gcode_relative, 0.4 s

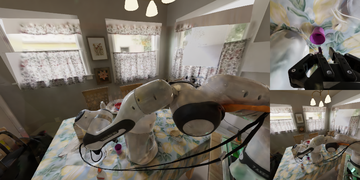R 664 262 99, -5 -43 -90, 99 11 -11, 27. Camera 228 478 663, 63 -69 -36, -75 -66 -7

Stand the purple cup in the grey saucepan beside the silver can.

G91 G1 X2.8 Y-0.7 Z-43.8 A0.8 B-0.9 C0.7 S26.9
